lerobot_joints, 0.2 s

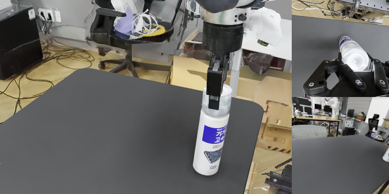R joints -20 -8 -20 -150 -6 140 -45, 324 -270 198, -3 -1 -100, -16 99 0, 58. Camera 170 324 555, 41 -76 -51, -88 -48 0
{"j1.pos": -20.0, "j2.pos": -8.1, "j3.pos": -20.0, "j4.pos": -149.9, "j5.pos": -5.8, "j6.pos": 140.2, "j7.pos": -44.9, "grip.pos": 66}

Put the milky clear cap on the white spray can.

{"j1.pos": -19.5, "j2.pos": -6.5, "j3.pos": -20.4, "j4.pos": -150.0, "j5.pos": -3.7, "j6.pos": 142.8, "j7.pos": -46.1, "grip.pos": 21}
